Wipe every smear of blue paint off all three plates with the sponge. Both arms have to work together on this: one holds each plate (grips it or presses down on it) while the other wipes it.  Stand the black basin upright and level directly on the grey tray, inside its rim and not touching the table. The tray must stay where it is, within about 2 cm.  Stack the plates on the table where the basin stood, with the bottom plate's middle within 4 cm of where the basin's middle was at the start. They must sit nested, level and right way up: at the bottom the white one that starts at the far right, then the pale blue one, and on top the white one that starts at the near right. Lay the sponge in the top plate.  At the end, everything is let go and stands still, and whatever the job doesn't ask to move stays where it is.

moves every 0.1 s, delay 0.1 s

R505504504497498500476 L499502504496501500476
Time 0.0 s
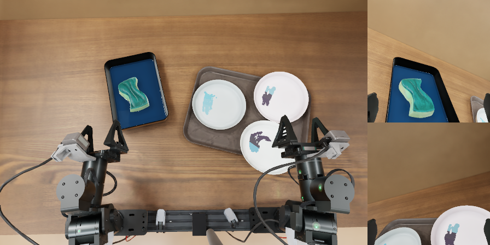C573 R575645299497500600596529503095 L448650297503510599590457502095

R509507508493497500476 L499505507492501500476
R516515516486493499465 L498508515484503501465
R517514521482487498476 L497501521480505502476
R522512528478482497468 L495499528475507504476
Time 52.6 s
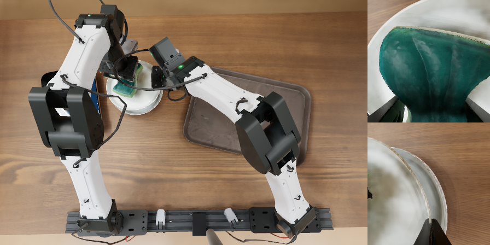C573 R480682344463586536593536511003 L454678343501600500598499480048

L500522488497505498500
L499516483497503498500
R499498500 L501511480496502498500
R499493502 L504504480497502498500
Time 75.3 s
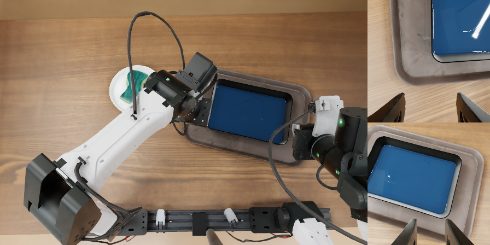C573 R570639291497578563600500505026 L511660305525596514594479475047

hold
hold
hold
hold
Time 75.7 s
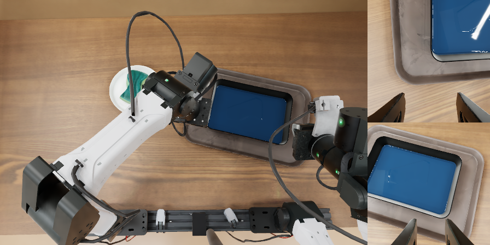C573 R570639291497578563600500505026 L511659304525596515595479475047

hold
hold
hold
hold
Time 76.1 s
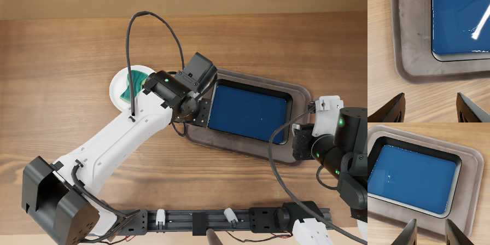C573 R570639291497578563600500505026 L511659304525596515595479475047

hold
hold
hold
hold
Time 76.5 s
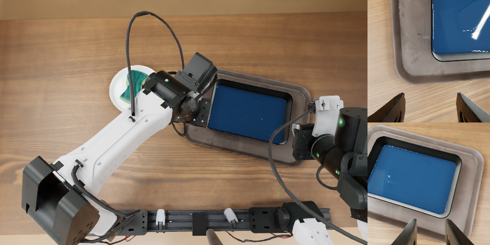C573 R570639291497578563600500505026 L511659304525596514595479475047

hold
hold
hold
hold
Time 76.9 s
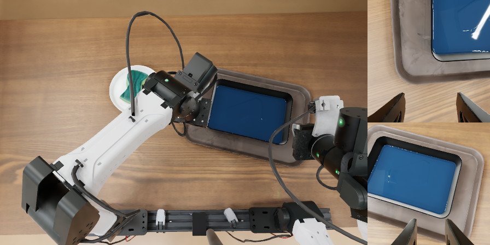C573 R570639291497578563600500505026 L511659304525596514595479475047

done
